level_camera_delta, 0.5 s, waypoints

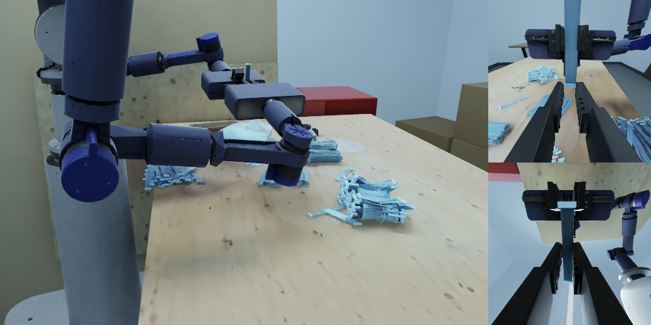R 10 151 972, -29 -18 94, -95 0 -30, 9. L 1 190 999, 30 18 -94, -95 0 -30, 12. Camera 365, 0 33 94, 100 0 0

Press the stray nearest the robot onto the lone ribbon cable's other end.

R500501500500500499494 L500494499500500500496
